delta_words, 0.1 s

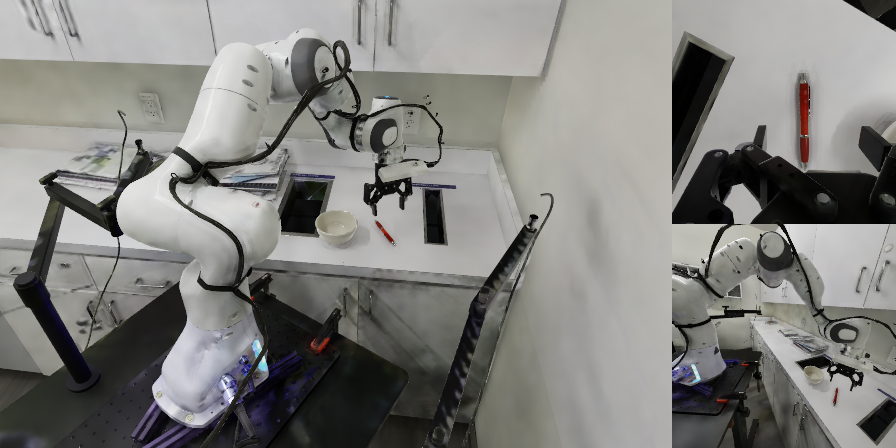R 151 787 1096, 6 99 -15, -94 1 -33, 86. Camera 878, -1 60 80, 100 1 0

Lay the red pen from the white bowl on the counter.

R left 9 up 17 near 19 tipnear 1 ccw 1 tipleft 1 open 2
